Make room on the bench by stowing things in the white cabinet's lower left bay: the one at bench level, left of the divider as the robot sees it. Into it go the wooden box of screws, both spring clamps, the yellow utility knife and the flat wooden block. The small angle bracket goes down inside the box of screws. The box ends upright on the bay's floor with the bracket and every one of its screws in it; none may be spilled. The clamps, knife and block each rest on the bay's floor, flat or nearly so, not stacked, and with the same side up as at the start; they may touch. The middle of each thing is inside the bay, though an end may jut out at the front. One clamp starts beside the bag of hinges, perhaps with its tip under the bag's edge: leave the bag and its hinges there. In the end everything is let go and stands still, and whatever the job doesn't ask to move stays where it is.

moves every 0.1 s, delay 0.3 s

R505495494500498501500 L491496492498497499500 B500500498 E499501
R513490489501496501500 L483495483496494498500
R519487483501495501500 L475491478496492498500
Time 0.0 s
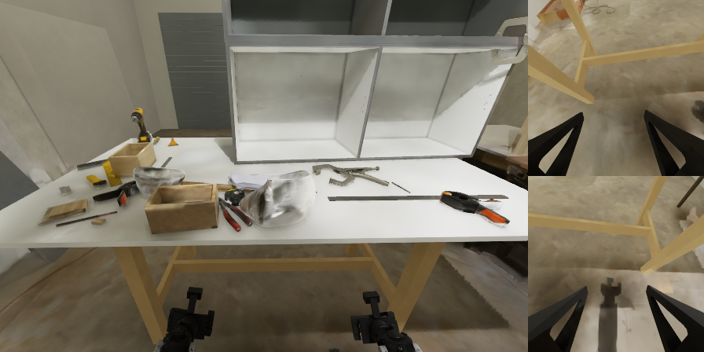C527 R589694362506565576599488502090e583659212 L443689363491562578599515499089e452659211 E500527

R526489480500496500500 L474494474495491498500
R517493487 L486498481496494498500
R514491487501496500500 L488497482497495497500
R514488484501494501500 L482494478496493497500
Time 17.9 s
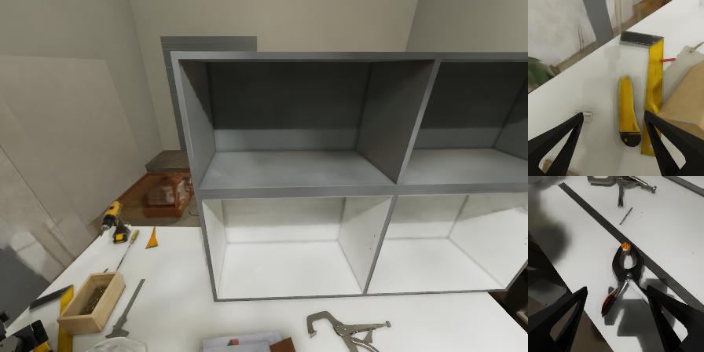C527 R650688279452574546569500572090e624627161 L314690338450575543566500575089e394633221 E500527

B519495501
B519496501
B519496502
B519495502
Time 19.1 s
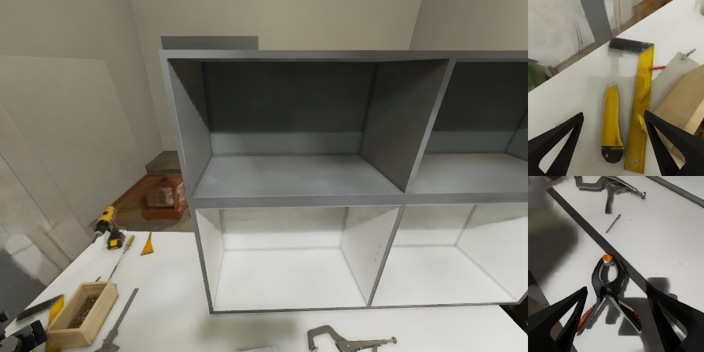C527 R649691278452574547570500571090e621629160 L313692341450575544567501574089e392635224 E500530

E499637
E499561
E499512
hold
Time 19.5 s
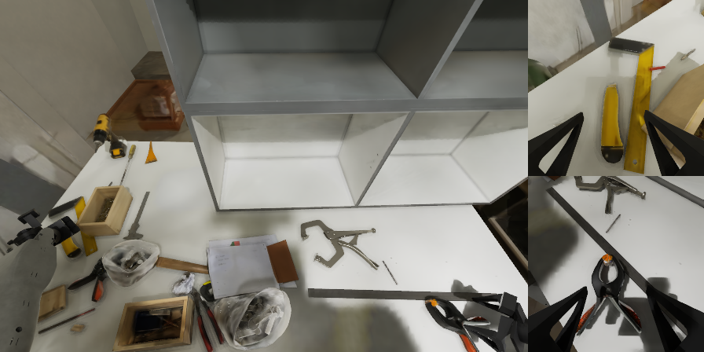C551 R648686273452574547570500571090e620625155 L313688337451575544567500574089e392630219 E500551

hold
R499501498500499500500 L501501498500499500467
R499503496 L503504497500499500467
R498505494499499500500 L503505495500499500480
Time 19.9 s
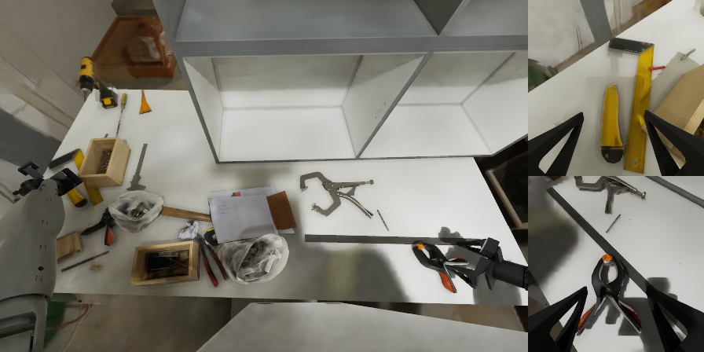C562 R648682275452574547569500572090e621621157 L311684335450575543566500575089e392626218 E500562

R498506494499499501500e489508502 L502504495
R498507493e486510503 L501505493500498500500
R496507495500500501500 L501505494
R497505496 L502505494
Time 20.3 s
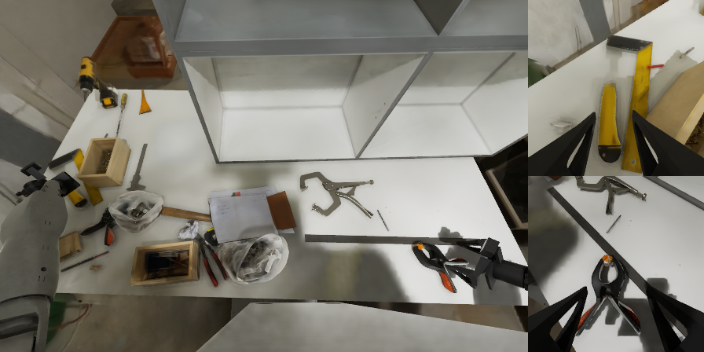C562 R647682274451574546568499573090e621621157 L313685335451575544566500575054e393627218 E500562

R498504496 L501503495
R499503496500499500500e490507503 L500502495499498500500
R499503496e489508504 L500502494
R497503498 L501503494500497500500e499499495
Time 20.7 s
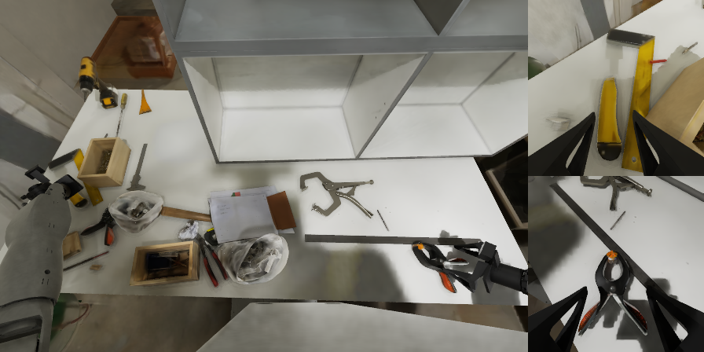C562 R647684273450574545567500574090e617623157 L314688333451575544566499575055e394628216 E500562

R498502499 L502505494
R498502498 L502505493
R499503497 L501504493
R499503497e491506504 L500502495500498500500
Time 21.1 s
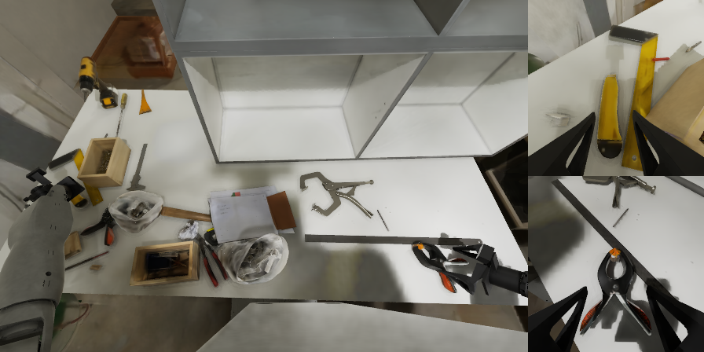C562 R646685271450574544566500575090e615625158 L315689332450575543564499577055e394628215 E500562

R499505498e490508505 L499503496
R498507500 L499504498
R499508501 L498505499
R500505500 L497503498
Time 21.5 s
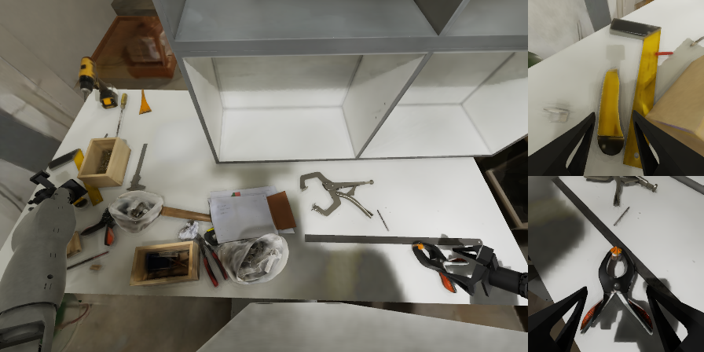C562 R646686270450575544566500575090e614626158 L316691330450575542563499577055e395628214 E500562

R499506500 L499504499
R499507500 L498504499
R499508500 L498505499
R499507499e494505506 L498506498
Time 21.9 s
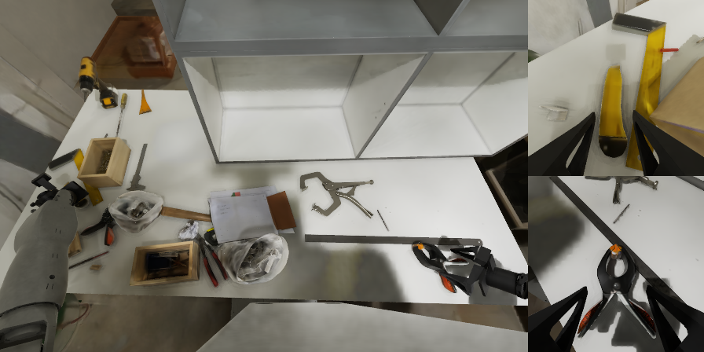C562 R646688271450574545566500575090e612627159 L316693330450576542563499578055e395629214 E500562

R499507500e494506506 L498506499
R497506501 L498504500
R499505500 L498503499
R500505499 L498502500
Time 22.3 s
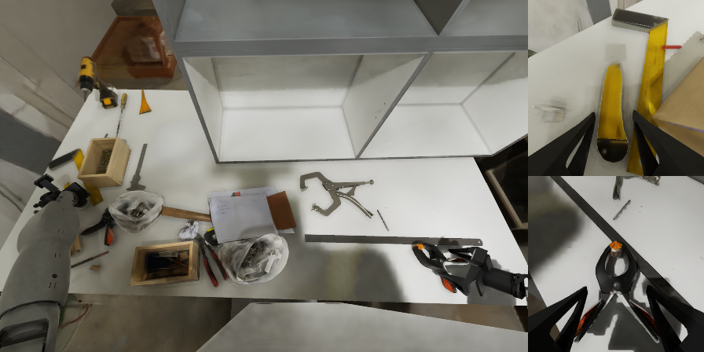C562 R646691270450575545566500575090e611628160 L316696329450576542563499578055e395629215 E500562

R499507499 L498504499
R499507500 L499505499
R499506500 L499505499
R499506500 L499505499
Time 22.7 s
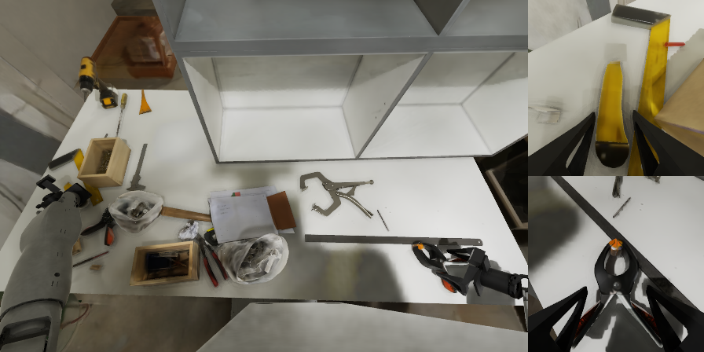C562 R646693270450574545566500575090e610629161 L316698330449575542563499578055e396629216 E500562

R499506500 L499506498
R500500500 L500500500500500500500
R500500500 L500500500
hold
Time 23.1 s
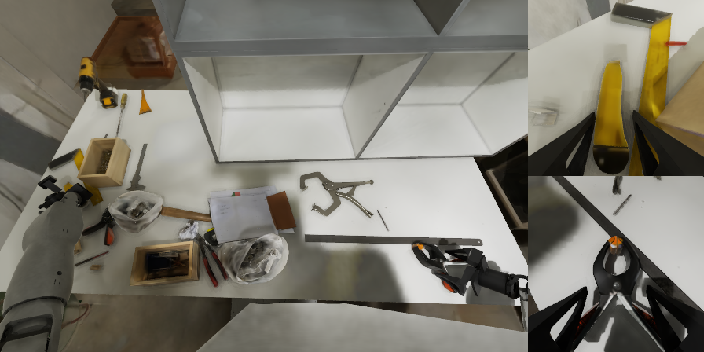C562 R646695271450574545566500575090e610630161 L315699330449575542563499578055e396629217 E500562

hold
R500504500500500500460 L500500499500500500460
R500507500500500500460 L500500499500500500460
R501507498499500499460 L500500499500500500460
R500500500500500500500 L500500500 B500500500
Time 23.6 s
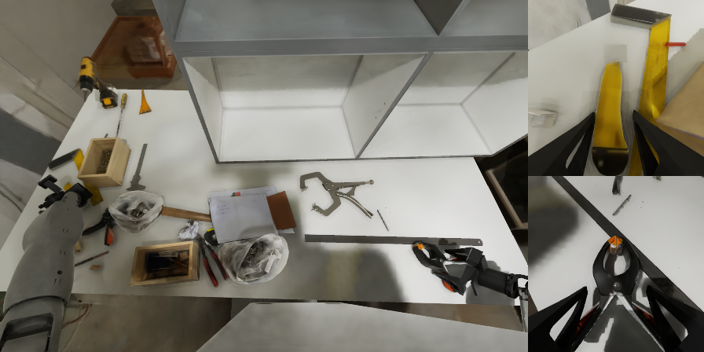C562 R646694271449574545566500575085e610630162 L315699331449575543563499578048e396629217 E500562

R500500500500500500500
hold
R500501499499500500514 L500501499500500500514
R500499499499500500460 L500497499500500500461
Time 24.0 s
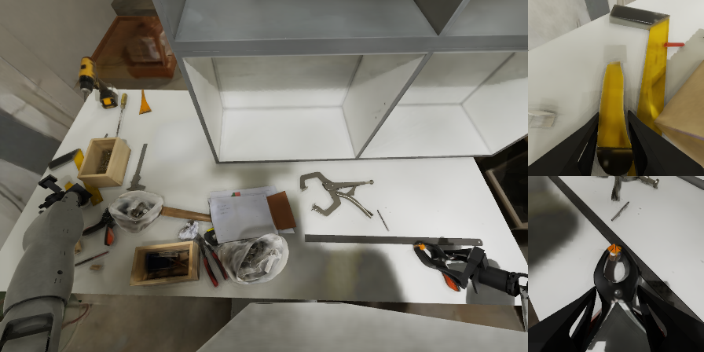C562 R646693272449572547566498575062e610630162 L315699331449574543563498578040e396629217 E500562

R500497499499500500460 L500494499500500500460
R499488499500500500460 L500481501500500500461
R500481499500500500460 L500472501
R500476499500500500460 L498465503
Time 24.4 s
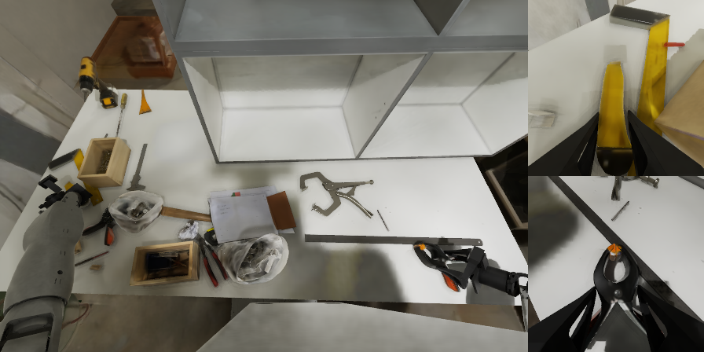C562 R646693272449573546566498575063e611630162 L315699331449574543563498578040e396629217 E500562

R499477499 L497465503
R498486499 L496476503
R499494499 L497488503
L498494502
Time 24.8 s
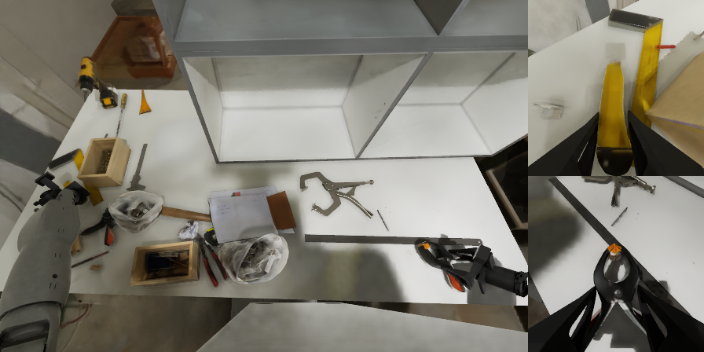C562 R646687272450573546566498575062e611629161 L318693330450576542563499578040e396629214 E500562

L498494501
L498495501
L499496501
L499496501
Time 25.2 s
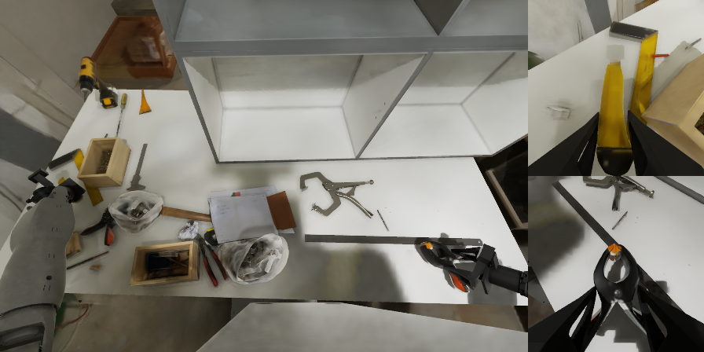C562 R646685272450573546566498575062e611628160 L317689331450576542563498578040e395629213 E500562

L499496501
L499496502
L499497501
L499497501
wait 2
R490494510 L507487500501501500490
R480489519 L514476500
R476488523 L521469500500503500490
R479491523502501500490 L524472500499504500490
R483493521502503500490 L525472500500504500490
R479495522501504500490 L529478499500505499490e495495482
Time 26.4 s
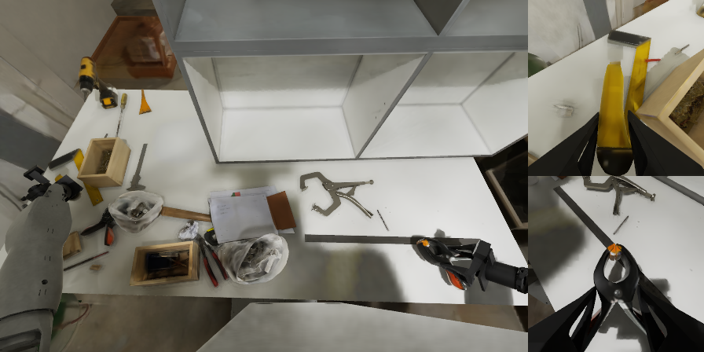C562 R641683275449574545566500575062e611629160 L319681331450575544564498577040e395629210 E500562

R474496525501504500490 L535484499500507499490e493493480
R479496520 L525494498499506500490
R484496518502502501490 L524496498499506501490
R486499517501504500490 L529499498499507500490
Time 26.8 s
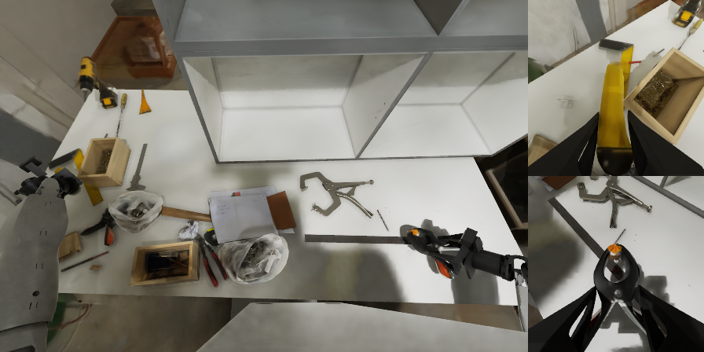C562 R634681283451574547569499573062e608631162 L330671332453575547568497573040e395628205 E500562

R482499521501504500490 L539497501500510500490e492490484
R477499522502504501490 L540501499499510500490e489488483
R479498522502504501490 L537502498498510501490
R481498521502504500490 L533498499500509501490
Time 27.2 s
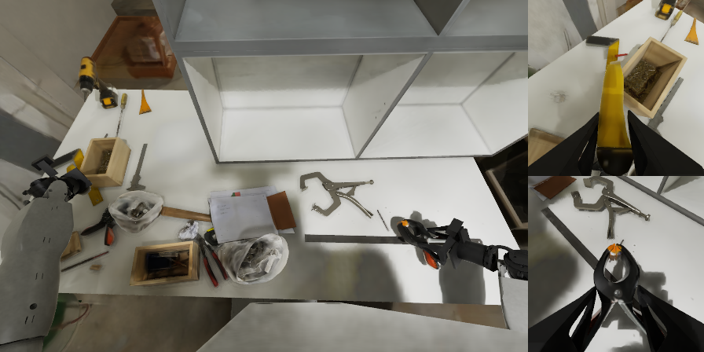C562 R627681289453573549571499570062e605634165 L341668332457574551575497566040e393627199 E500562

R481498521502504500490 L536498501500509500490
R479498521502504501490 L538499500500509500490e491489491
R479498521501504501490 L536500499500509501490e488487492
R480498521501504500490e490506510 L536500498499510501490
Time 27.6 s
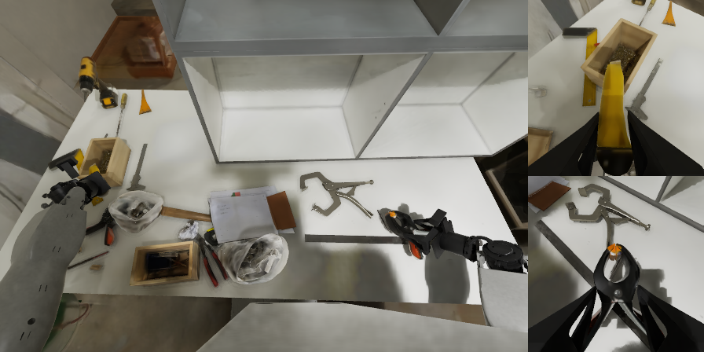C562 R619681297455572553575498566062e600637169 L357670332465575556583498556040e391624194 E500562

R480497522502505500490e490506510 L535498499499509501490
R481498521502504500490 L536499500500509501490
R480498521502504501490 L538499501500509500490e493491498
R479498522501504501490 L537499501500509500490e491490500
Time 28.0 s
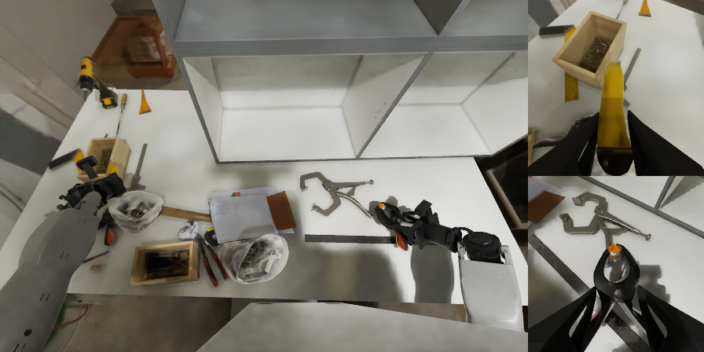C562 R611681304458572556579498562062e596640172 L371670331472575559589498545040e388621191 E500562

R480497522501504501490 L534498500500509501490
R480497522502504500490 L534498500500508501490
R480497522502504500490 L537500500500508500490
R480498521502504501490 L537500501500508500490
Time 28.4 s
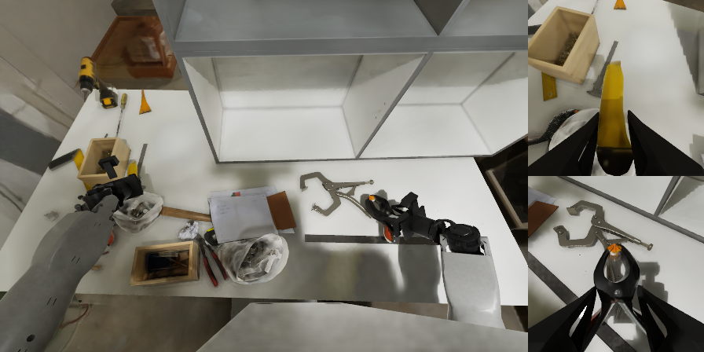C562 R603682311460571558582499557062e591643176 L387670332480575563594498533040e386619191 E500562

R479497522502504501490 L537500502500508500490e497497506
R480498522501505500490 L537499503501507501490e497498508
R480499522501504500490 L534496504501507501490
R481498523502504501490 L535497504501506501490
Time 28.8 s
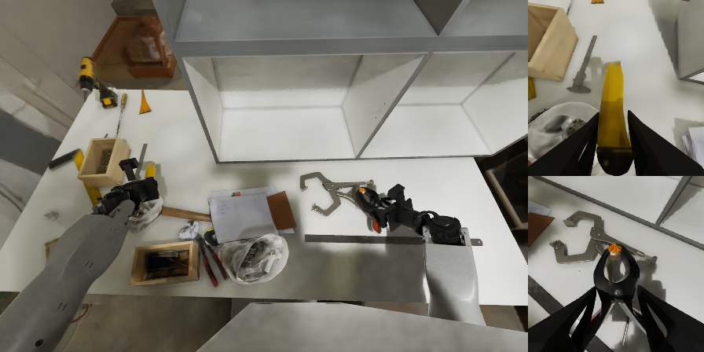C562 R596682318463570561585498553062e585646180 L402672331487576564597498523040e386619191 E500562

R482498524502504501490 L536499503501506500490
R482499524501504500490 L536499504501506500490
R482499524500504500490 L537500503500506500490
R483498526501504501490 L538500503500505500490e505506512
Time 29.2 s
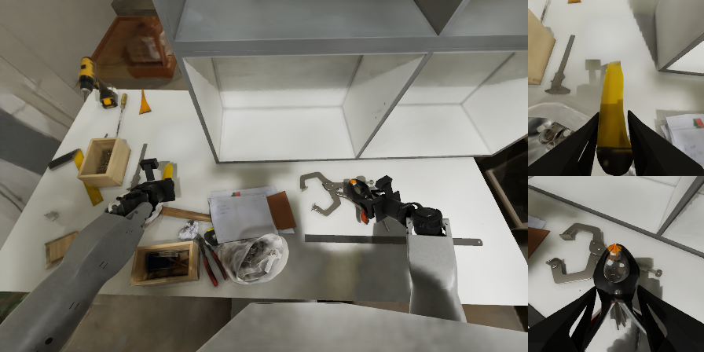C562 R589682325466569564588498548062e579648186 L416672331492576565599499513040e386619194 E500562

R485498526501504501490 L537500503501505500490e505506513
R485497527501504500490 L536499504501505500490
R485498527501504500490 L536500505501504500490
R486497527501503500490 L537500505501504500490
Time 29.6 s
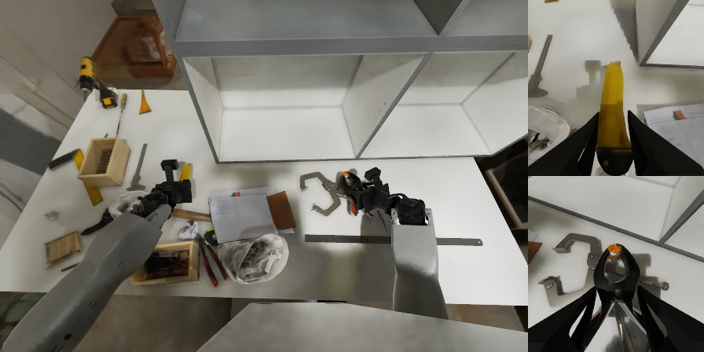C562 R583683333470569566590498543062e573650193 L431674331498576565600498505040e389622197 E500562

R487497528501503501490e493501523 L540501503501504499490
R488497529501504500490 L538502503501504500490
R490497529500504500490 L537502504501503500490
R490497529500503500490 L537502505501503500490
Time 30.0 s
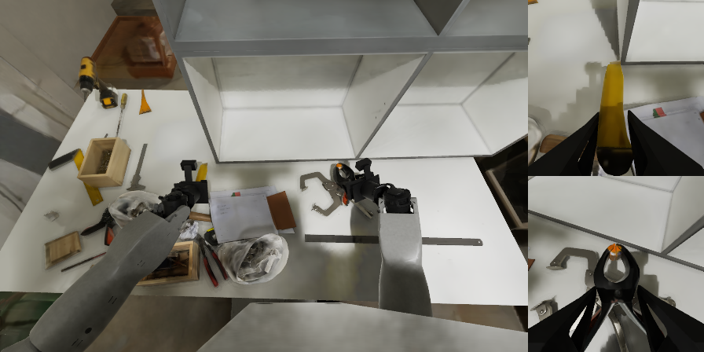C562 R578683342473569567592498539062e568651200 L445675332502575566600498499040e393627201 E500562

R490496531501503500490 L537503505500503500490e517512515
R492496531501503500490 L536503506500503500490e517511516
R493496531500503500490e498498528 L535503510501503500490
R493496531500503500490e500497528 L535503514501502500490
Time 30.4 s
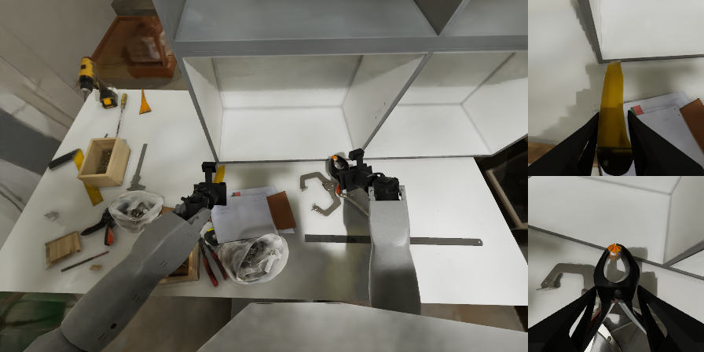C562 R574683352477569568594499534062e565651209 L460677332505575565600498494040e399632204 E500562

R495495530 L535503515501502500490
R498495530500502500490 L534502520501502500490
R499495531500503500490 L531503525
R498495532500503499490 L529503528500502500490
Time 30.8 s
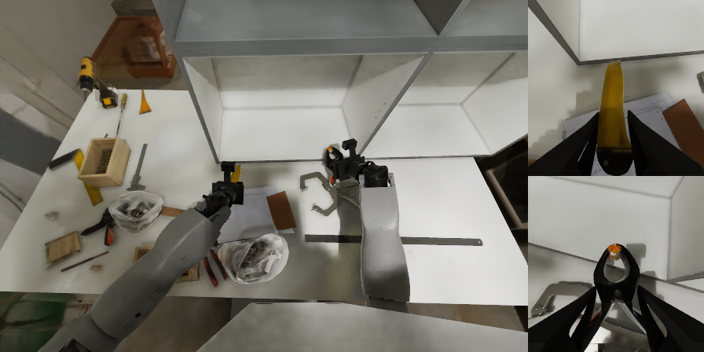C562 R571684362479570568595499530062e563651219 L473680335508575565600498490040e407637210 E500562

R496495532500503500490 L525502532
R496495532 L520501535
R496494531500502500490e500492529 L518500537
R498494531500503499490 L515501538
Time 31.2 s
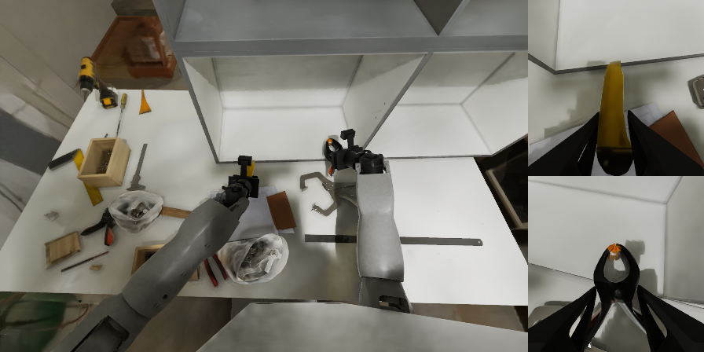C562 R572684373482571568596499527062e562649229 L485683342509576564599498488040e416641219 E500562

R498494531500503500490 L512500539
R498494531500502500490 L510500539501500501490
R496494531500502500490 L508500539
R496494532500502500490 L507499540501499501490
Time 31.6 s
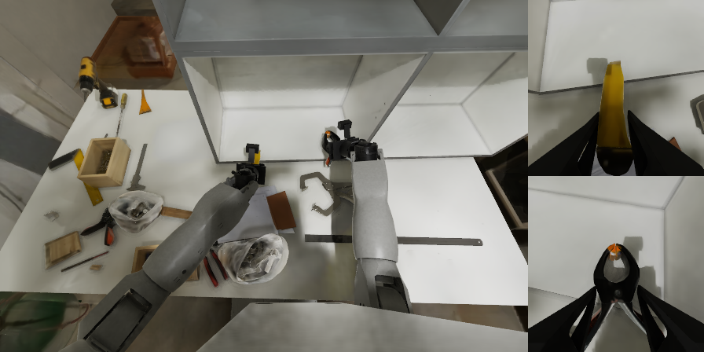C562 R571684383485572568597499523062e561647239 L490685356509576565599498488040e424643231 E500562

R496494532500502500490e501487530 L506499540e513490537
R497494532500502500490e503486530 L508499541e513488538
R497496531500502500490 L507498542500499500490
R500495531500503499490 L505497542
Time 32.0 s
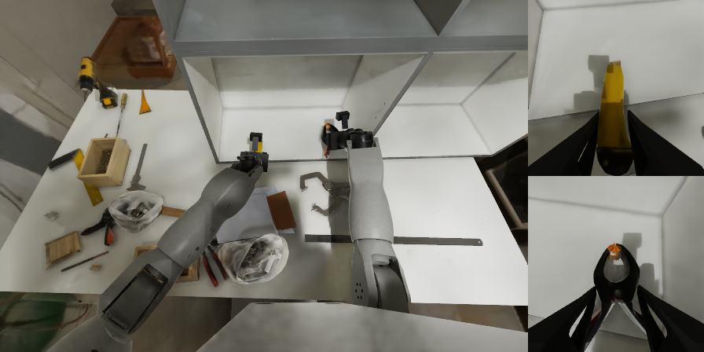C562 R571684393487573567598500520062e560643250 L492687370508576565599500489040e430641243 E500562

R499497525 L507498537
R495499518 L507500531
R494502512 L506501524
R496502507e505497505 L505500514
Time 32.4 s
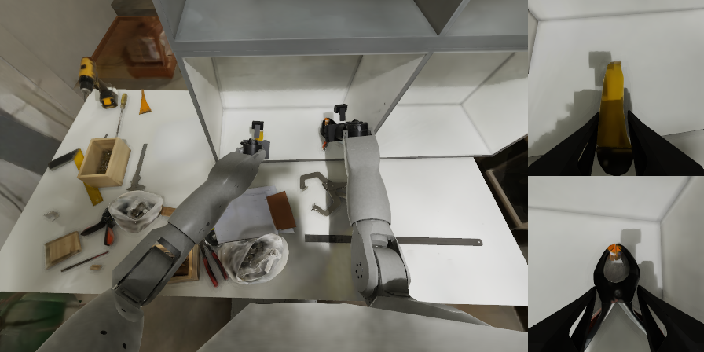C562 R572685403490574566599499516062e560639260 L493688385507576564600499490040e436638255 E500562

R496501506e506498503 L503504508
R499502505 L503507506
R504502506 L503509505e502494509
R503500506 L502506505500499501490e501495508
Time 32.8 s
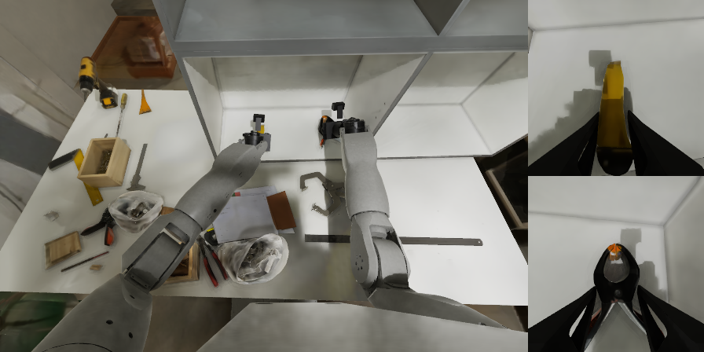C562 R569687407489574566599500516062e560636264 L494689393507576565600499491040e440635262 E500562

R500499505 L501503505
R500500505 L499502505
R500502504 L500504504
R500504503e506498502 L502506502
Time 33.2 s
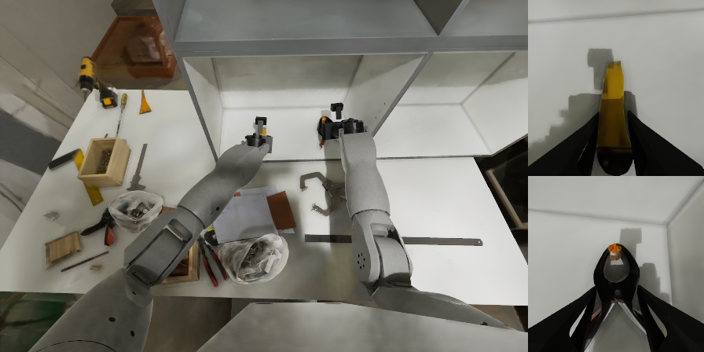C562 R570689407489574566599500517062e561636264 L495694393507576564600500490040e441634264 E500562

R500503501e506499500 L502503501
R501503500 L502502500
R501501500500501500525 L502501499500501500514
R500501500500501500525 L502501499500501500513
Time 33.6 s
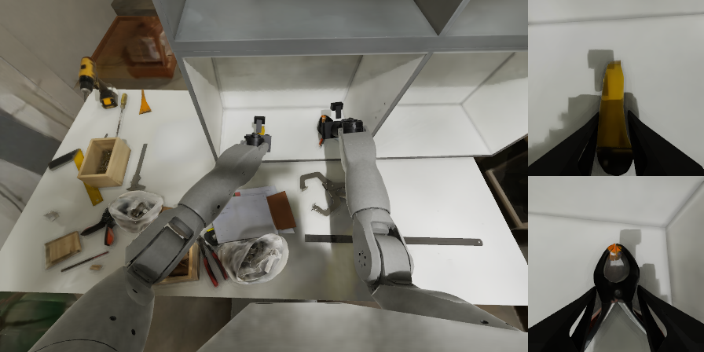C562 R570689409489573567599500516062e562636265 L494694395506575565600499492040e441634265 E500562

R500501500500500500523 L502501499499501501512
R498501500
hold
hold
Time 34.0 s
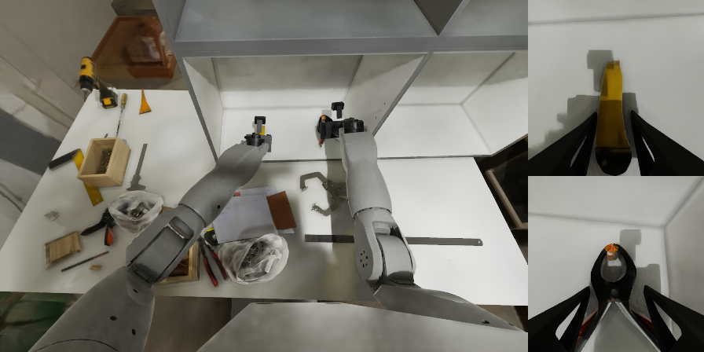C562 R571689409490573568599500515083e563636265 L495694395507575566600499491050e441634265 E500562

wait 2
R500486498 L500486497
R500472495 L500473494
R500467483 L500468481500502499500
R501472472501498499500 L496474470499504499500
